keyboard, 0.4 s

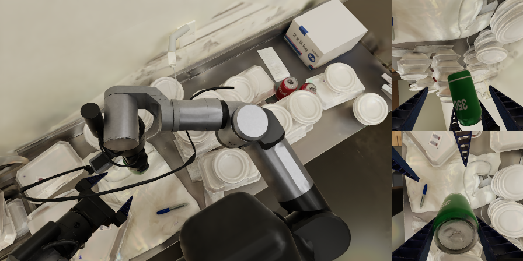R -188 763 178, -18 98 -13, -59 0 81, 66. L -240 806 101, 35 66 66, -73 -25 64, 103. Camera 1059, 0 94 33, 100 0 0

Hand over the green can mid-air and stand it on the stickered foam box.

R> a8 f17 s20 i1 q4 l2 x11 L> d3 s2 k4 q3 l6
